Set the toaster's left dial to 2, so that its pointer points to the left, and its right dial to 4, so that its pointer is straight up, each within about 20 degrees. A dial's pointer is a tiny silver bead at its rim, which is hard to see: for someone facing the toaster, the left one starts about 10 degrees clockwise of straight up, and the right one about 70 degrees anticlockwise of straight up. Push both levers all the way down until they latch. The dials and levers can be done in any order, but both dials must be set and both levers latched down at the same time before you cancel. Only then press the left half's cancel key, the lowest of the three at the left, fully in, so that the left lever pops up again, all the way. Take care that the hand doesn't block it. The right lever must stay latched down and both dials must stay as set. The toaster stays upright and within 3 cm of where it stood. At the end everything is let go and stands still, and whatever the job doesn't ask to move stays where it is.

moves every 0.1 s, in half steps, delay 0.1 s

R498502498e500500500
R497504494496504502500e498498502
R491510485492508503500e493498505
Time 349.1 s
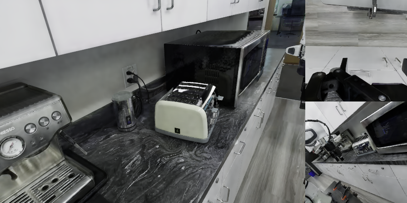C526 R631588399509600501439506421083e689479305

R484516474487512507500e491496509
R479522464481518510500e487494513
R474528455477524512500e482492516
R469530449473530513500e478490520
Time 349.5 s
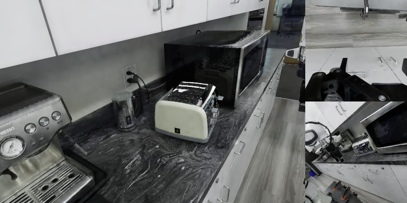C526 R628590394504600493434497425083e687479307

R464532442467534513500e474488524
R458530438462538514500e471488527
R452528435460542514500e467488531
R444526432456546516500e465488533
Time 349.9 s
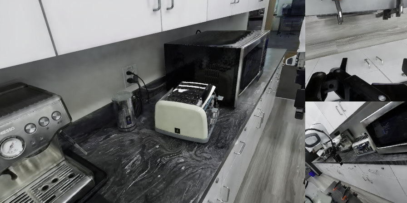C526 R622595385493597476423479439083e684477310

R438522434454548518500e462488534
R432518435452552517500e460488538
R426514440448554517500e458490540
R421508446446558517500e455490544
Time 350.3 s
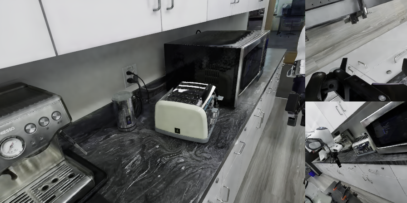C526 R613598377476589461416461463083e680476315

R416502456444560517500e455492546
R413498465444562517500e455494548
R412494477444564519500e455496550
R410490491444566519500e457498550
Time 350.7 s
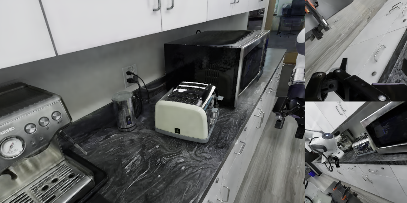C526 R598599369450570449416446507083e674475322

R413488505442568518500e457500552
R416488520442568518500e456502554
R422488535442568518500e456504556
R429492549444568517500e458506556
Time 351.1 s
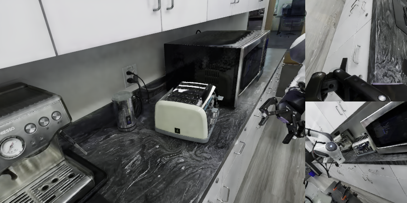C526 R585597371426550454432445549083e668475329

R438494562446570517500e460508554
R447498573448570517500e462508555
R458502580450568517500e465510553
R469506587452568517500e467512553
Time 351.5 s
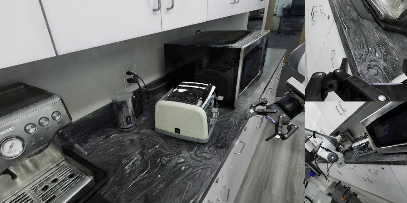C526 R577597380411535471457455578083e663475336

R481512593454566518500e467514553
R493518596456564518500e469514551
R503522595460562516500e471516549
R513526594464560515500e475516546
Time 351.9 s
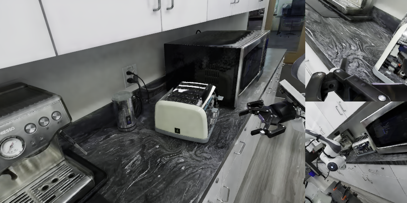C526 R574600395403523501494473596083e658477344

R521528591466558515500e478516542
R528528583470554515500e480516538
R533528576473550513500e482514536
R534528566477544512500e485514531
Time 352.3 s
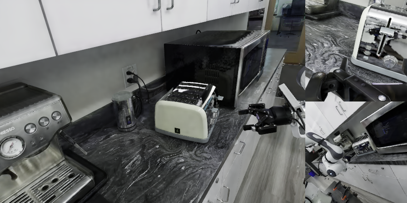C526 R577604408405520526523487596083e654480350

R534524558479540510500e487512527
R531520549481534510500e492510523
R528516539485530509500e494508518
R523512530489524509500e495506514
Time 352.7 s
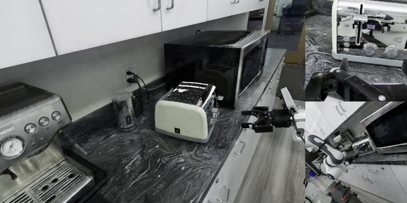C526 R582609416411520541541495591083e652481353

R516506520491516507500e497504510
R509502511493510507500e499502506
R505496507495506506500
R504494504495506506500
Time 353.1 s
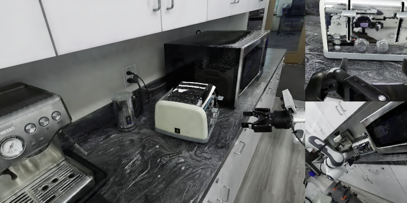C526 R584610418413520545545497589083e652482355

R502494504495506506500
R502494504495504506500
R500494500
R502496500
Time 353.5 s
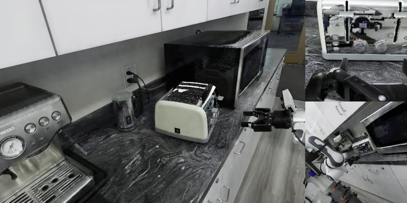C526 R584610419413520546547499589083e652482355

hold
hold
hold
hold
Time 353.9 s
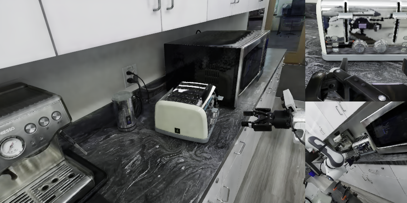C526 R584610419413519546547500588083e652482355

hold
R492500501492500503461
R483504504481502508461
R465510509460502518464
R450516517445502525474
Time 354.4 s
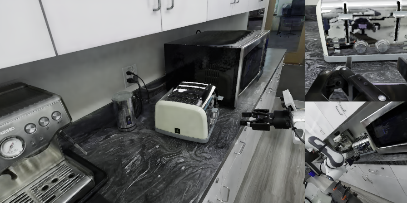C526 R583609418413519545548510587062e651483356

R435524526429500531483
R427536529420500532492
R427544531416498532500
R427548529418498532500
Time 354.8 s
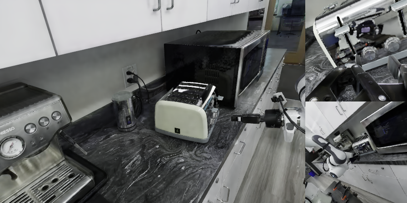C526 R573610421410517540543550575045e648485359

R435548528429496527500
R441546528440496522500
R451540525454494516500
R457534524467494509500
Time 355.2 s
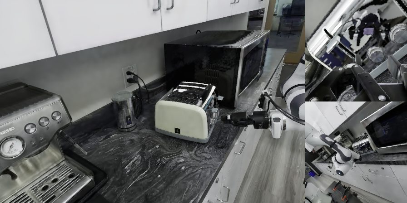C526 R565614424408515536534578553044e644489365

R466528519481494504500
R472524515490494499500
R479520512494494497500
R485518511498494496500
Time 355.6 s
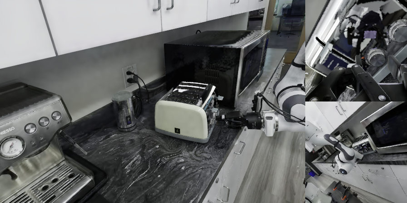C526 R561615426407514534530583547044e643492368

R489516507499496494500
R491516505499496494500
R494516503499496494500
R495516506501496494500
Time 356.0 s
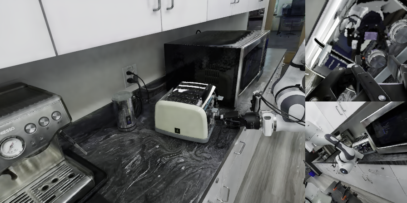C526 R560615426407514534530583547044e642493369

R495516506501496494500
R496514504501496494500
R496512502
R496506500
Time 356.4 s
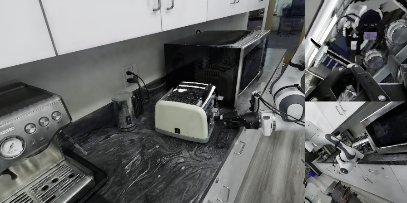C526 R560617427407517533532583547044e642493369

R498504498
hold
hold
hold
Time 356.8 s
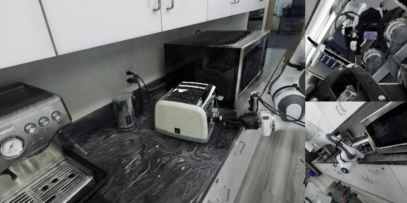C526 R560617427407517532532582547044e642493370

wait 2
R500498498500500500460
R500498500500500500460
R500498500500500500460
R500498500500500500469
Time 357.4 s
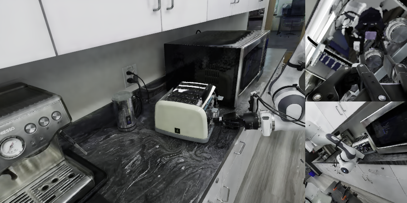C526 R560617427407517532531582547027e642493370

R500500500520508498474
R500498500538516498474
R500498500571520491474
R500498500594522485490
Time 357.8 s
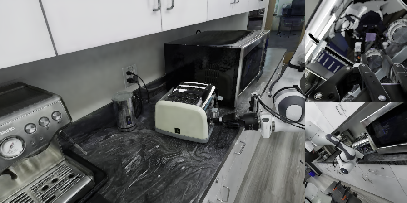C526 R560617427409514538535574557027e640494370

R500498500605514474490
R500500500608506464490
R500500500607500456490
R500500500605500452490e482510500
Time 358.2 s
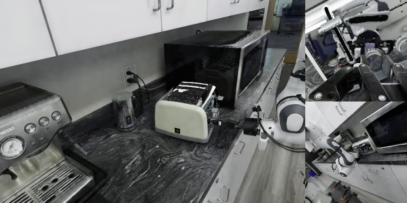C526 R560617427411506546546530584027e636497370

R500500500606498448490e486508499
R502500500606498448490
R502500500604498446490
R502500500602498442490
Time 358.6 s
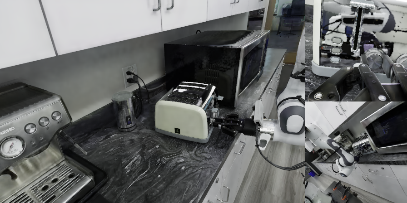C526 R560617427411506546543472586027e634497369

R502500500584498448490
R502500500565498454490
R502500500541500468490e506484484
R502500500524502478490e509488489
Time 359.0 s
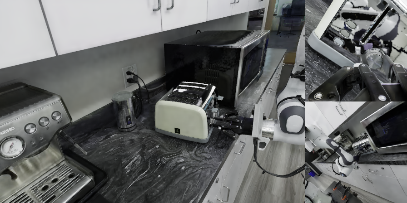C526 R560617427412508546531436570027e633496367

R502500500513502487490
R502500500507504493490
R502500500505504494490
R504500500505504494518
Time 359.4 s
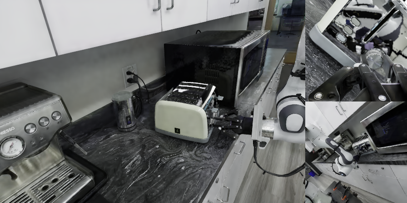C526 R560617427412509546528432568027e633496367

R504500500505504494518
R513498495505504494518
R523494494504504498510
R536488502500504504500
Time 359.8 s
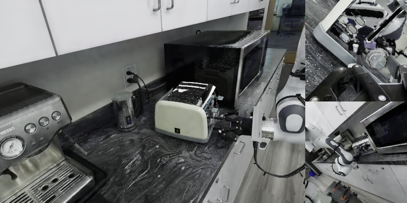C526 R559618426412511546526431567045e633495367

R548486507493504507500e537488510
R554482521486504515500e540492520
R555478532480504520500
R546478545475504526500
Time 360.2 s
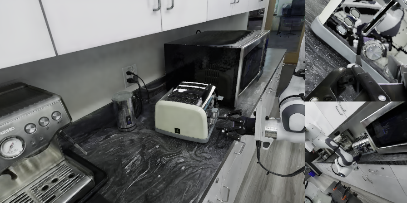C526 R565619429413511548530435570044e636495369

R535480550473502527500
R515486548477500526500
R501492546482500524500
R490500535486498519500
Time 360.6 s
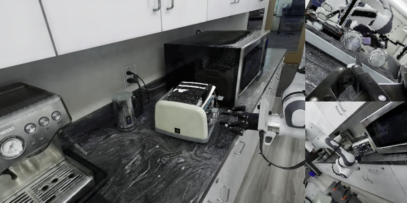C526 R569616436413508549537446575044e640496371

R484506524491498513500
R484508517495498510500
R487506511495498508500
R493506509495498508500
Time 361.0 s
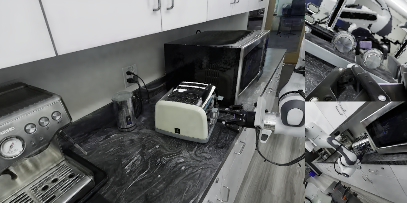C526 R567616438413507549539449577044e639497373

R495506508495498508500e504514519
R499506506497498506500e506512517
R499506506497498506500
R503506506
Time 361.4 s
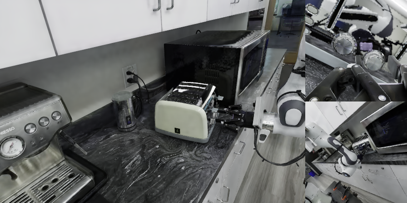C526 R566616439413506549539450577044e639498374

R504506504
R502504504
hold
hold
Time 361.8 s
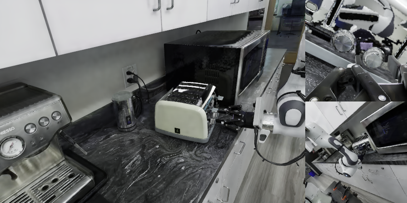C526 R567617440412506548539451578044e640499375

hold
hold
hold
hold
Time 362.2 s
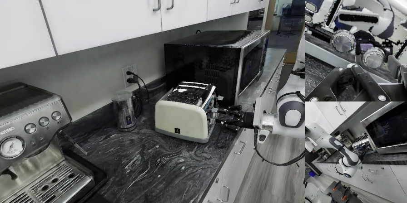C526 R566617440412505548539451578044e640499375

hold
hold
R502498498500500500460
R502498500500500500460
R502498500500500500460
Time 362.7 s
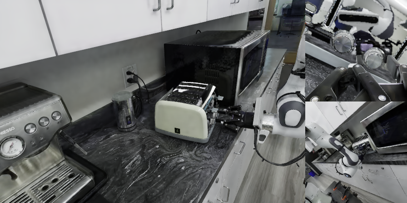C526 R566617440412505548539451578032e640499375

R502498500500500500469
R502498500487502507473
R502498500474502516473
R502498500453504528473
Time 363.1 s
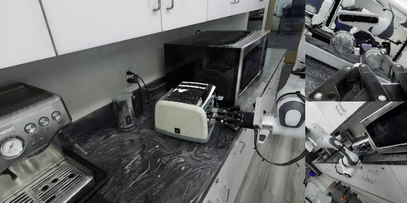C526 R566617439412505547541457580027e640499376

R502498500436504536490
R502498500425504543490
R502498500421504544490
R502498500419504544490
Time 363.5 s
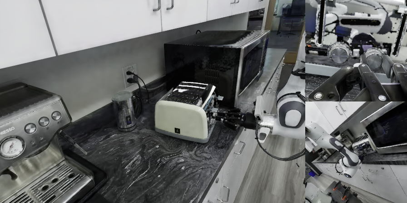C526 R566617439412504548548496588027e642500377

R502498500419504542490
R502498500418502540490
R502498500416502538490
R502498500427498529490
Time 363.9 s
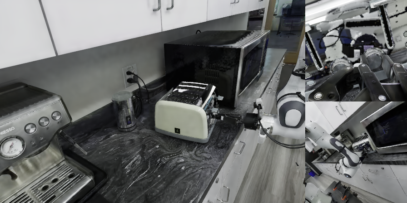C526 R566617439412503548544543579027e645500378

R502498500440496518490
R502498500461496508490
R502498500478498502490
R502498500490500497490
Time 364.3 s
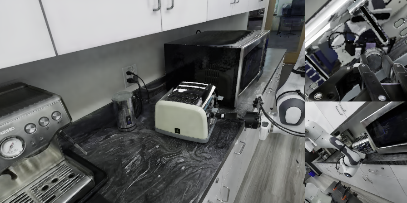C526 R566617439411506545538564567028e647499379

R502498500494500495490
hold
hold
hold
